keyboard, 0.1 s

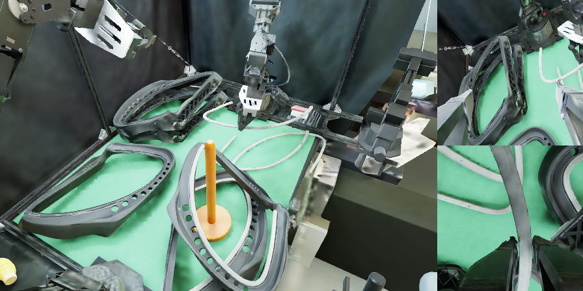R 72 539 670, -10 99 -12, -5 -13 -99, 11. L -150 181 511, 39 37 84, 76 39 -52, 67. Camera 723, 0 68 73, 100 -1 0

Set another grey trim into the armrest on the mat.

R> a4 r11 s2 k1 q1 j2 x11 L> d5 f2 i1 l2
